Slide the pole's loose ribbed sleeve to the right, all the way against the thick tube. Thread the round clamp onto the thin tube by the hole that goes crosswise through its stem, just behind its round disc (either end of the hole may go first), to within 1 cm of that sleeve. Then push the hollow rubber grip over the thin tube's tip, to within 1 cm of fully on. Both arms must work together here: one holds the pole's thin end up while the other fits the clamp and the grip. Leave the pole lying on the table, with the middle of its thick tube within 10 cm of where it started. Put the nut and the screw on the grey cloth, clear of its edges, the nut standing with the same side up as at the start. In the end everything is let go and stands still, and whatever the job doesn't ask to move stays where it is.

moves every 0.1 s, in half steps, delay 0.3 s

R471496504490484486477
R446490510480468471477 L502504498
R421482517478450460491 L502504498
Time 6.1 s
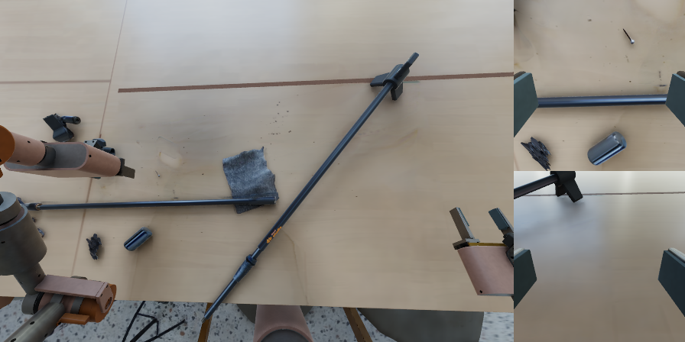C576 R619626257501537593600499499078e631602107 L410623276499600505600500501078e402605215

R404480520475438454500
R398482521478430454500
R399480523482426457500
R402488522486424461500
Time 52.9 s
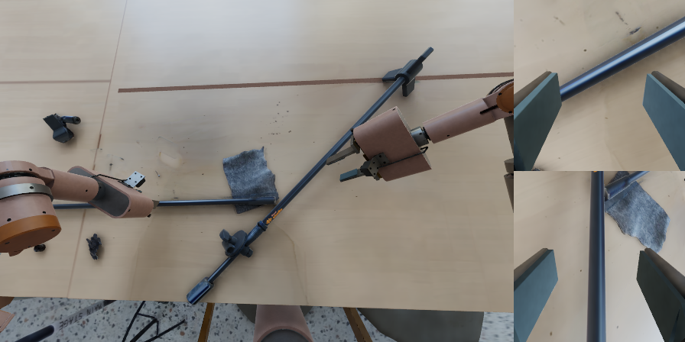C576 R542625280432571482434453559050e625598223 L420636261501600502589500454049e362588210

L360500461
L361500457499496504500
L364502451
L371504444
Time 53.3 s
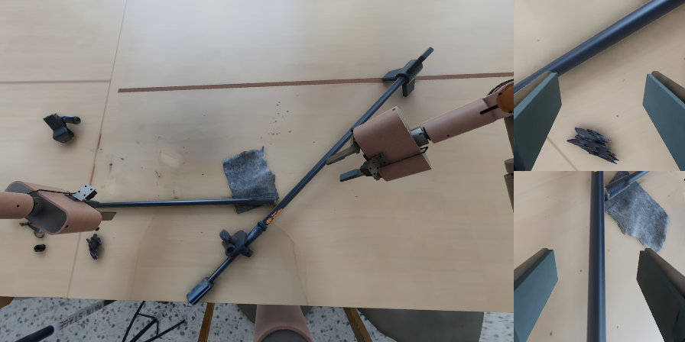C576 R542625280432571482434453559050e625598223 L392636254501600502588500453049e343578191

L376508439
L381512432e500504393
L386514426e522542390
L410514436
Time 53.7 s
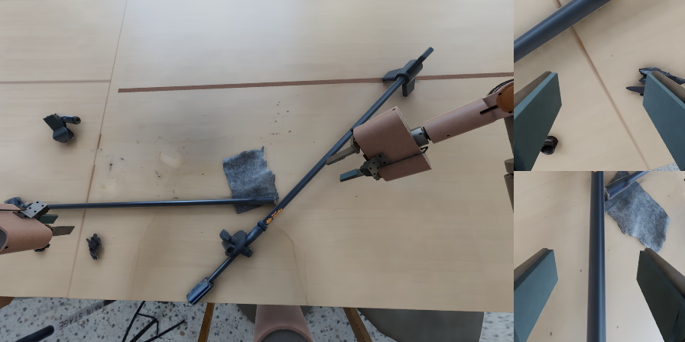C576 R542625280432571482434453559050e625598223 L366636244500600503588501453049e331565171

L433510450
L466506473
L489502490
hold
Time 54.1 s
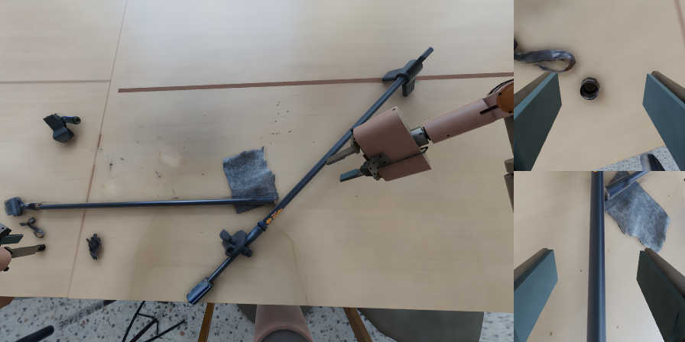C576 R542625280432571482434453559050e625598223 L345638232499600502588502453049e333568152

hold
hold
L498528498500500500488
L495554493500500500488
L495560491498500500495
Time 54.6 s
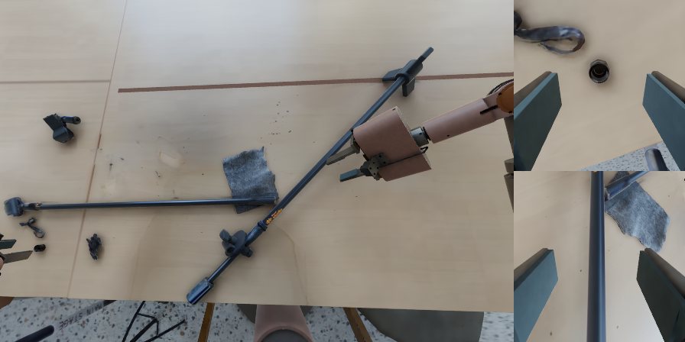C576 R542625280432571482434453559050e625598223 L342638230499600502589502454049e334569149

L497554493
L498540498
L500528498
L500514500500500500473e508514499
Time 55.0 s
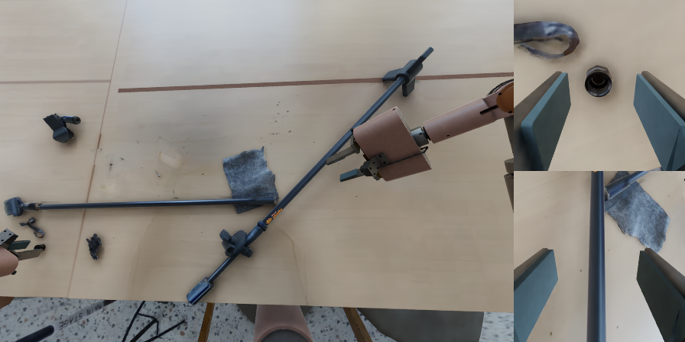C576 R542625280432571482434453559050e625598223 L342647229499600502589502454038e335571148

L500504500500500500473e506512499
L502500502500500500490
L500500500500500500491
L500500500500500500491
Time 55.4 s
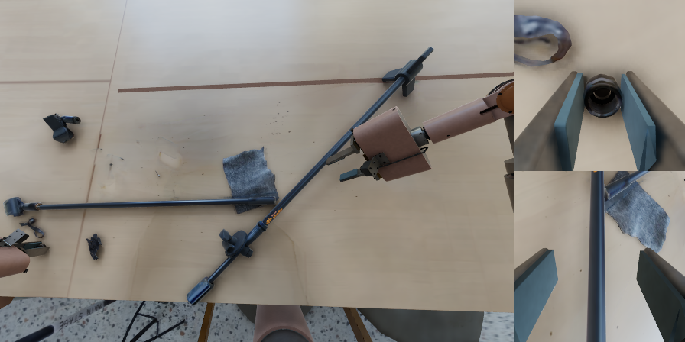C576 R542625280432571482434453559050e625598223 L342652229499600502589502454020e336573148

L500500500500500500491
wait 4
L502476500
L504452501
L546456519
L586468535
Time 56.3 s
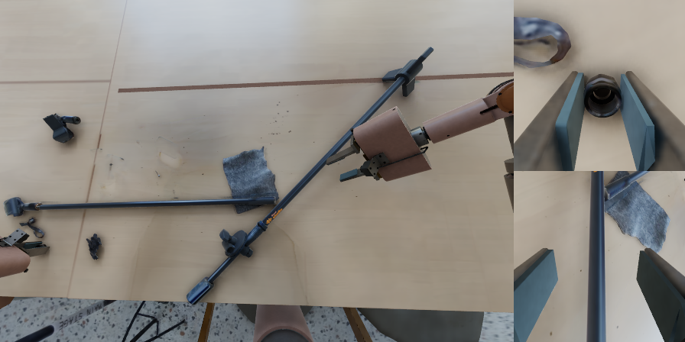C576 R542625280432571482434453559050e625598223 L342652229499600502589501454020e336573148

L613478543
L621482546e501516585
L624486549e514534595
L630488554
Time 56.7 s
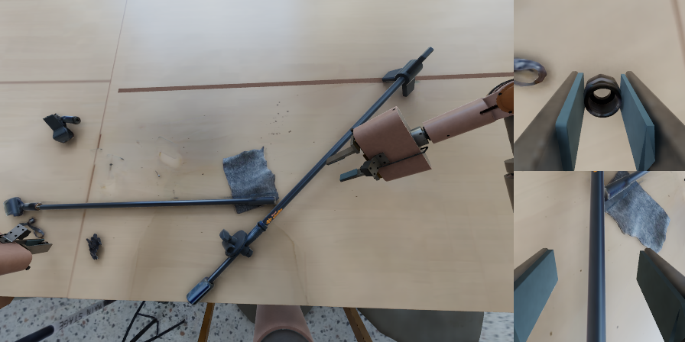C576 R542625280432571482434453559050e625598223 L354645233500600501590501456020e335572154

L630490554
L628492551
L630494552
L632496552e594572599
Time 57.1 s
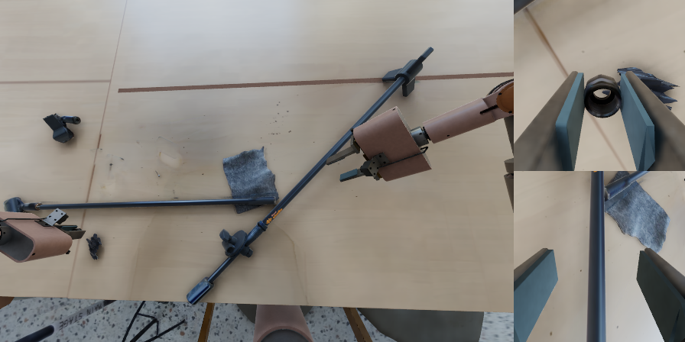C576 R542625280432571482434453559050e625598223 L378642242499600501590501456020e338577173

L632498552e605566596
L634498550
L632498550
L630498550
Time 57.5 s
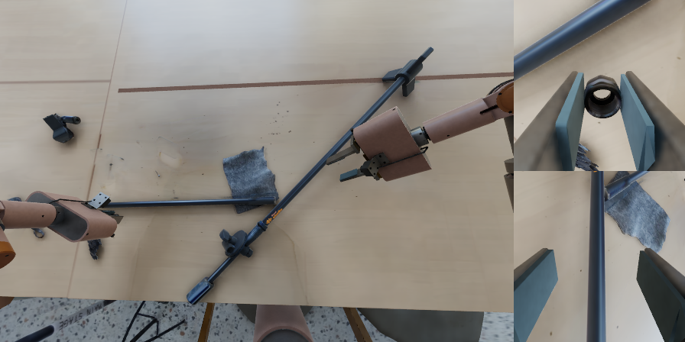C576 R542625280432571482434453559050e625598223 L403641252499600501589502455020e353590193

L630498550
L630498550
L630500550
L630500548e621500556
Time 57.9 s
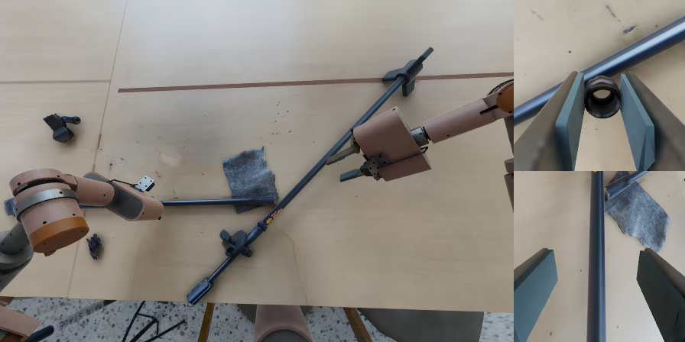C576 R542625280432571482434453559050e625598223 L429642262499600501589501455020e374597210

L630502548e624494551
L630504548
L628504547
L628504547
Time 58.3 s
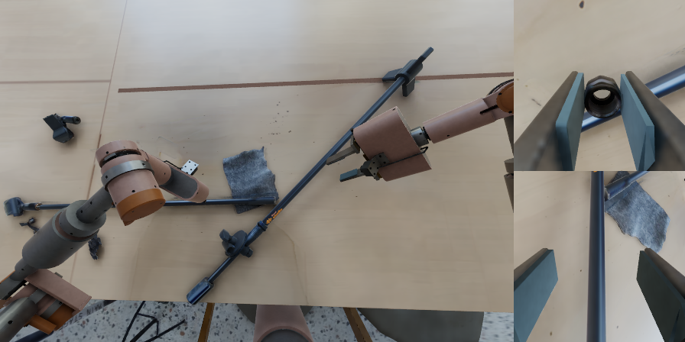C576 R542625280432571482434453559050e625598223 L454642271499600501589501455020e397598223

L621510544
L613514541
L567532522
L525548508
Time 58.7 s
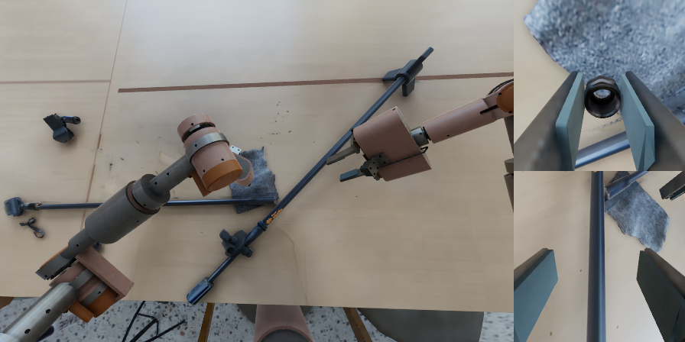C576 R542625280432571482434453559050e625598223 L480644281500600501589501455020e419593231

L504540501
L500524498
L500510500500500500516e493494505
L500504500500500500516e493494507
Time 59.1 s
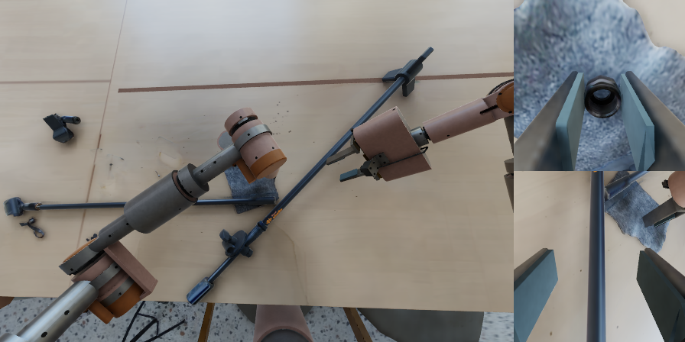C576 R542625280432571482434453559050e625598223 L492650286500600501589501455020e430589234

L498502498500500502506
hold
hold
hold
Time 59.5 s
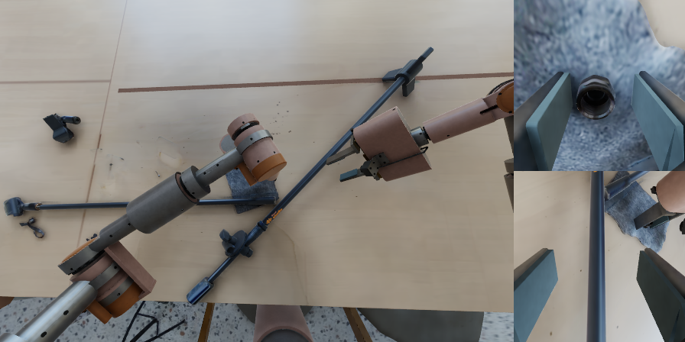C576 R542625280432571482434453559050e625598223 L493653285500600501589501454035e430589234

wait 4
L500476500
L498454500
L469442502500486498524
L437442503500472498524
L402456504500460500507
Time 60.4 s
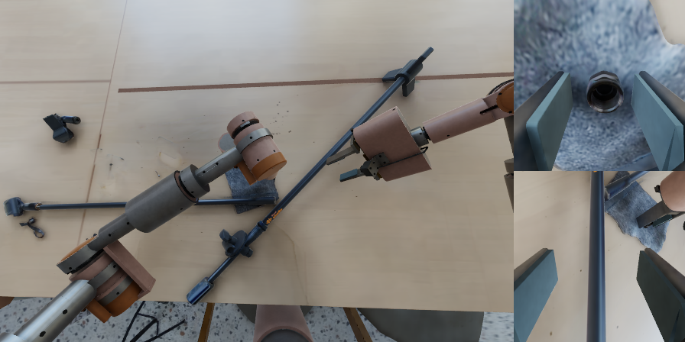C576 R542625280432571482434453559050e625598223 L491650285499600501589502455035e429589234

L384468505500452500500
L374484502500448500500e412520481
L372494501500448500500e412520477
L370498503500448500500
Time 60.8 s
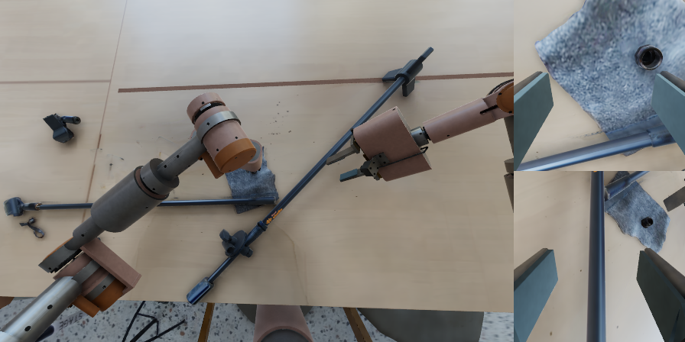C576 R542625280432571482434453559050e625598223 L481640286499600502596501472059e422589235

L372500503500448500500
L374502502500448500500
L377502500500448502500
L387504499500448502500
